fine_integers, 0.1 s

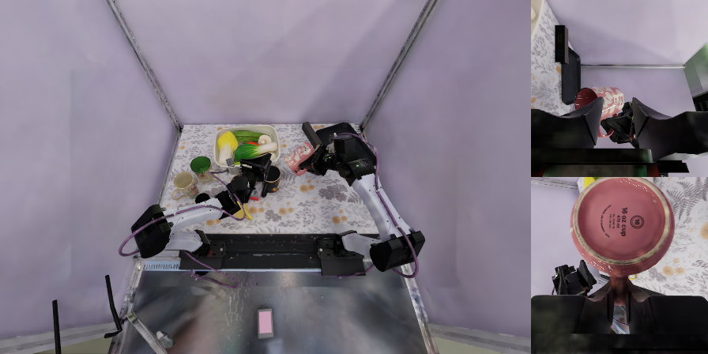R 279 -130 277, 57 57 -60, -17 -63 -76, 14. L 293 14 302, 95 -32 3, -2 3 100, 45. Camera -181 11 972, 51 1 -86, 1 -100 -1
27889,-13003,27748,-22230,5133,-6040,1412,29331,1442,30166,13068,9588,9613,4523

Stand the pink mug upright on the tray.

27509,-10843,32941,-20286,6355,-4424,0,29331,1442,30167,13068,9588,9613,4614
